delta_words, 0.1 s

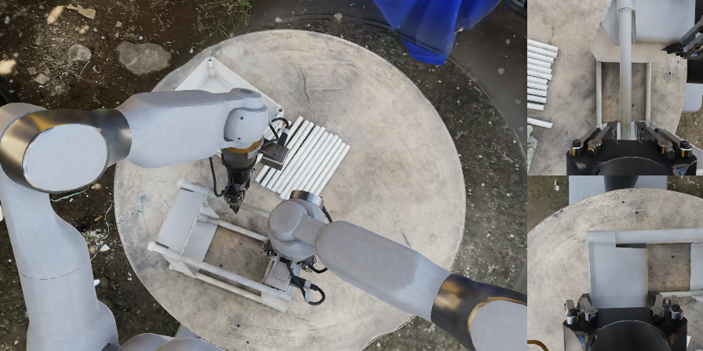R 52 1047 187, 0 100 0, -94 0 35, 69. L -58 1023 304, -6 96 -27, -33 -27 -90, 22. Camera 1275, 0 94 35, 100 0 0

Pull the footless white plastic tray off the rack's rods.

R right 0 close 15 L right 0 tipaway 0 close 3
